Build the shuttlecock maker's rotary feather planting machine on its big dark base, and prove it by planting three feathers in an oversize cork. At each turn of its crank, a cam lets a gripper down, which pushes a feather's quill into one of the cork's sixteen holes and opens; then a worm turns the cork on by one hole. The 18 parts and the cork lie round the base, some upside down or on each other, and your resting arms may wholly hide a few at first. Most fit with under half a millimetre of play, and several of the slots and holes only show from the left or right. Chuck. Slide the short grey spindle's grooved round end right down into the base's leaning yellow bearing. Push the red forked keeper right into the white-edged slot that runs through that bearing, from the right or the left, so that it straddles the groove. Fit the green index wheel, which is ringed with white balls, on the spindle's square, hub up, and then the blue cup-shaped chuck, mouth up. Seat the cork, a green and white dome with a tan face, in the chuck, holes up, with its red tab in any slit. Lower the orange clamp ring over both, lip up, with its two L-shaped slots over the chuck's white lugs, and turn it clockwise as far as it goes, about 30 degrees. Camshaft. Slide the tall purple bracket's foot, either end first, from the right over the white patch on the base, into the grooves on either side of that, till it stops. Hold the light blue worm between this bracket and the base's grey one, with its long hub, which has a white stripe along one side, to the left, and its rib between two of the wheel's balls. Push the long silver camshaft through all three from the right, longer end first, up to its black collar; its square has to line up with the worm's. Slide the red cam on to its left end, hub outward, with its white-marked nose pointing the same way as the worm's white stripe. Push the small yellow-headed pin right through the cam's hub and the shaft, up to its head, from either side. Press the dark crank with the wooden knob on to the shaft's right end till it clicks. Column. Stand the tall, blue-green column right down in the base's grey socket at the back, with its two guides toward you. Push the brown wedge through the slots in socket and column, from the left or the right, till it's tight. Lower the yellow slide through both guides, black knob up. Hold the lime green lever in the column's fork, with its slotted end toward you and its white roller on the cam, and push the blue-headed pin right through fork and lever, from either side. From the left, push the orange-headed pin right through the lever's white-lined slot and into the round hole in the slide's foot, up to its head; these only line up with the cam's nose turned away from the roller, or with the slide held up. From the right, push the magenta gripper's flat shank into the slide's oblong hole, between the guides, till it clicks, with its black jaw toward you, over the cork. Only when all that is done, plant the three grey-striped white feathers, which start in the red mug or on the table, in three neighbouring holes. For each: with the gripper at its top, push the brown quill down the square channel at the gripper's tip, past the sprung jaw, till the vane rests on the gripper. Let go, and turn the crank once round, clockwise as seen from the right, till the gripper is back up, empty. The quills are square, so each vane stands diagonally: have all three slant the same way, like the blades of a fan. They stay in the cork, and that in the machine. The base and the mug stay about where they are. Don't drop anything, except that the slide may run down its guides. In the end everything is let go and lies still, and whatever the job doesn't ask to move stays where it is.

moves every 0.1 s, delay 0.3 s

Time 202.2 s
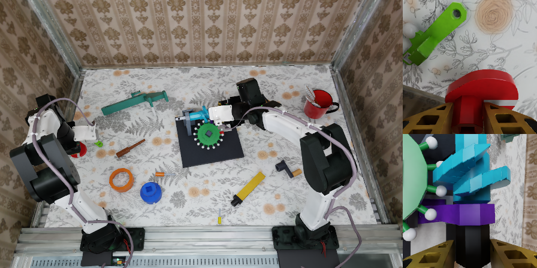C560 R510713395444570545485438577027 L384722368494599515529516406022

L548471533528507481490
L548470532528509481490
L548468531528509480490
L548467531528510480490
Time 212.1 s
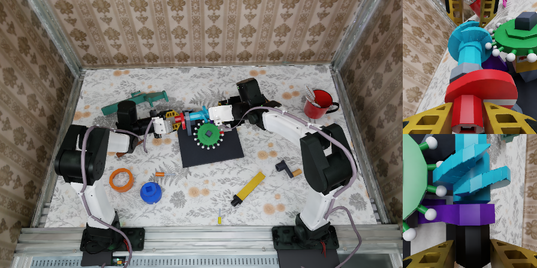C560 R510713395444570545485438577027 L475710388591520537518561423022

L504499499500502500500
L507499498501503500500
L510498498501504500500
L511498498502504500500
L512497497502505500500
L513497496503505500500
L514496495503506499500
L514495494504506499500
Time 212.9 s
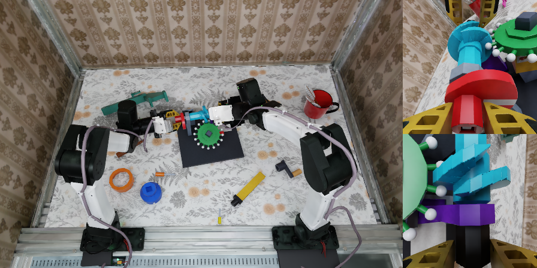C560 R510713395444570545485438577027 L475710388591520536518560422022

L515495493504507499500
L515494492504507498500
L516493491504508498500
L517493490504509498500
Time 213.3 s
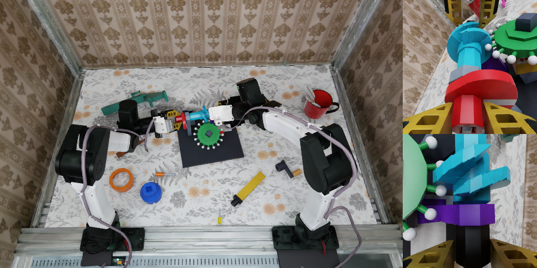C560 R510713395444570545485438577027 L476710388591521536517560422022

L516493490504509498500
L516493490504509498500
L514494492504508498500
L512495493504507498500
L509496495503506499500
L507497496503505499500
L505498497502503499500
L502499499502502499500
L502499499502502499500
L502499499502502499500
L502499499502502499500
L502499499502502499500
L502499499502502499500
L502499499502502499500
L502499499502502499500
L502499499502502499500
L502499499
R503501499501500500514 L502500499500501500505
R505503498500500500512 L502502498498501500500
R514500495499503499507 L503501498
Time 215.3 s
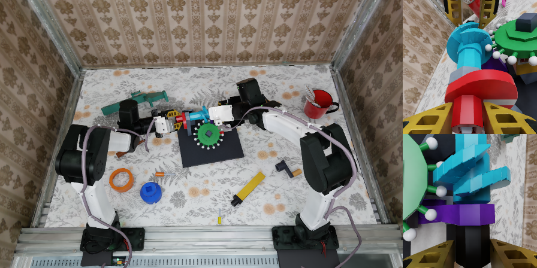C560 R510713395444570545485438577027 L477710388591521536517560422022

R530498495498507497500 L503501498500501500500
R538492492495511496500 L502502497493501499500
R542487488493514496500 L500503496486501498500
R542488485488518496500 L500504496482501497500
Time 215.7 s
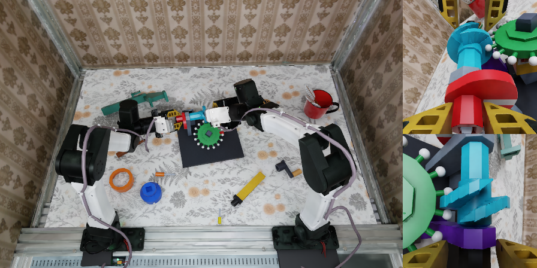C560 R505711392438567542483437576039 L477710388591521536517560422022

R540491485484522496500 L500504496479502497500
R541497482480526496500 L500504495479502497500
R543499482479529495500 L501505495479501497500
R545497482479531495500 L500505494475501497500
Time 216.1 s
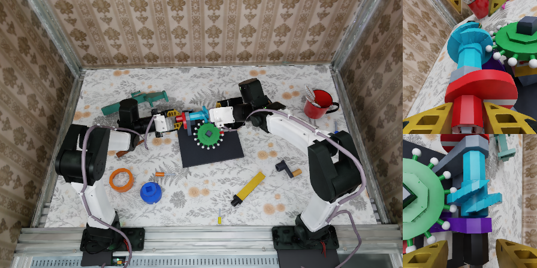C560 R508706388438567540486440579039 L476710388591522535518554418022

R546496482480532494500 L500505494471501496500
R547496481481533493500 L500505494468501496500
R547497480481533492500 L500504494467501495500
R547497478481533491500 L500504494467502495500
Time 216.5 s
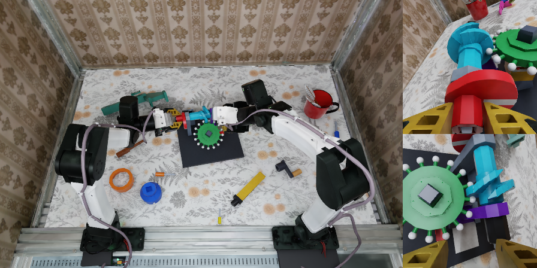C560 R512705381442574535500457590039 L476710389592524530519540410022

R547498475482533491500 L500504494466502494500
R548497474482533490500 L500504494466502494500
R549497473483533490500 L500503494466502494500
R550499471483533489500 L500503494467502494500
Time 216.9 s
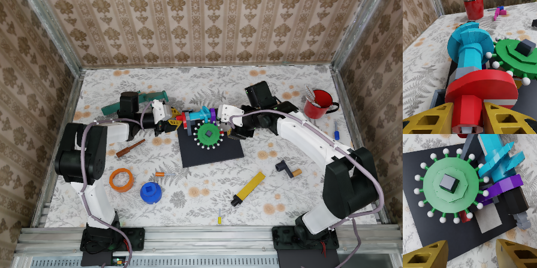C560 R517704374449580531519475595039 L476710389593527524521514403022

R550500470484533488500 L500502494467502494500
R551501468484533487500 L500502494467501494500
R552502466484533486500 L500502494466501494500
R554503464484533485500 L500501494466501494500
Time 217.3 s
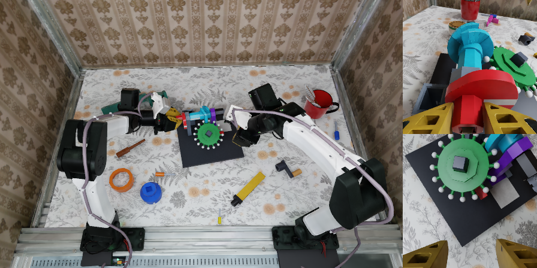C560 R523702366456586527538491592039 L476710389595527516520487403022

R555505462484533485500 L500501495466502494500
R557506460485533484500 L500501495466502494500
R557507458485533483500 L500501495466502494500
R558507457485533482500 L500500495467501495500
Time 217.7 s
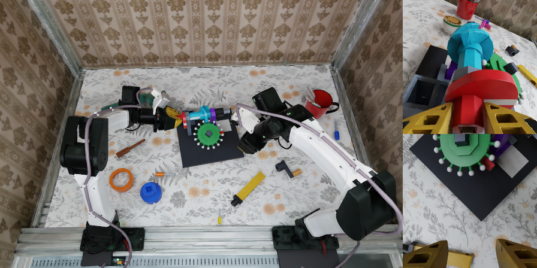C560 R529700358463590523557502582039 L476710389596526509519460410022

R557506459486532481500 L500500495468501495500
R551507467489526482500 L500500495475501496500
R549507470491523483500 L500500495477501496500
R547507472492521483500 L500500495478501496500
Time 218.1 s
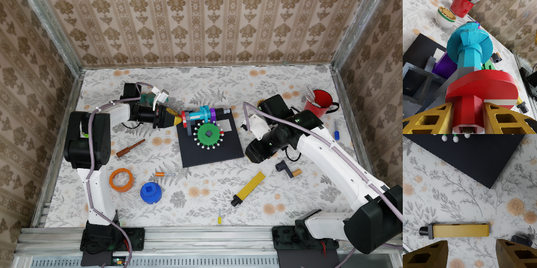C560 R536700348471594518574510566039 L476711390597522501516436425022

R546506473493520483500 L500500495478501495500
R543505477495518483500 L500500495481501495500
R541506479495516484500 L500500496483501496500
R540507481496515484500 L500501497485501496500
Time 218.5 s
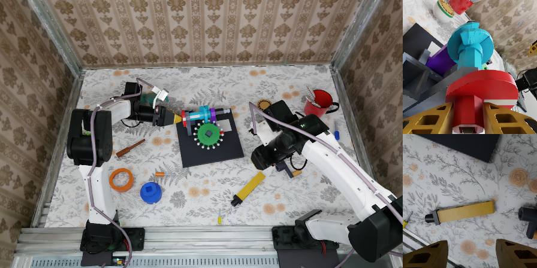C560 R541700342477596514584513553039 L476711390598520498514424437022

R540507482496514484500 L500501497486501496500
R539506483497513484500 L500501498487500497500
R538506484497512485500 L500501499488500497500
R538506483497512485500 L500502499488500497500
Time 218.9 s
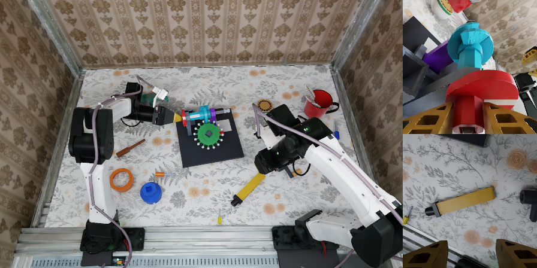C560 R544701338480597511588513545039 L476711390598518496513417445022

R537505485498511485500 L500502499490501497500
R535505488498510485500 L500501499487501497500
R534504490499509485500 L500501499484501497500
R533505491499508485500 L500501499488500497500
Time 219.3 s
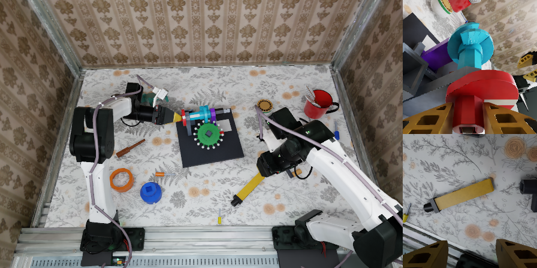C560 R545701336482598510591513540039 L476711390599516495512414450022

R533505491499507485500 L500501499491500497500
R533504491499507485500 L500502499494500498500
R530503493499506487500 L500502499495500498500
R524502496500504489500 L500502499496500498500
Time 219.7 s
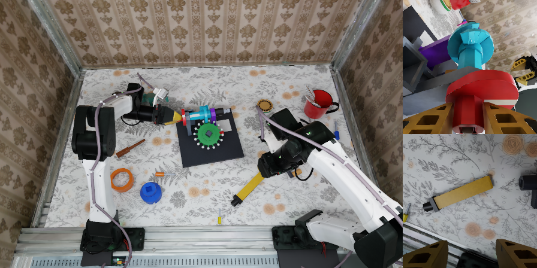C560 R546702335483598510592512538039 L476711390599515493511410459022

R519502498500503491500 L500502499496500498500
R513501500500502493500 L500502499496500498500
R508500502501501496500 L500502499496501498500
R504500502 L500502499496501498500
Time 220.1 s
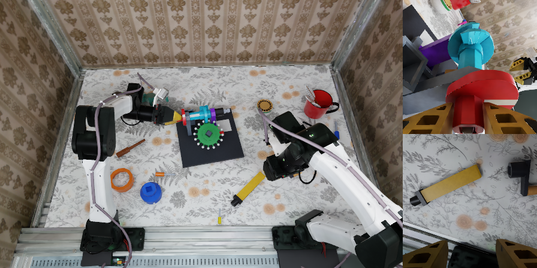C560 R551702333490599509594506535039 L476711390599515493511409459022

R500500502 L500502499496500498500
L500502499496500498500
R498500501 L500502499496500498500
R498500501 L500502499497500498500
